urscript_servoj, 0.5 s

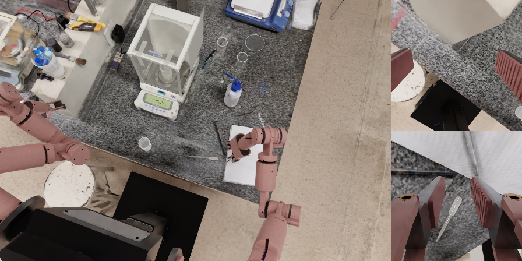R joints -57 73 89 -83 36 114 76, 424 -282 65, -4 15 -99, -82 -57 -5, 29. L joints -138 -121 59 -139 59 135 10, 334 454 200, 32 3 -95, 62 -76 18, 81. Camera 169 -216 1220, 26 9 -96, 32 -95 0
servoj([-0.9891, 1.2792, 1.5521, -1.4563, 0.6251, 1.9858, 1.3244]) # right
rq_move(164) # right
servoj([-2.4006, -2.1148, 1.0381, -2.4234, 1.0233, 2.3596, 0.1791]) # left
rq_move(1) # left

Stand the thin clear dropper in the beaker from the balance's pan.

servoj([-1.1727, 1.3796, 1.9741, -1.1944, 0.8103, 1.9315, 1.2392]) # right
rq_move(162) # right
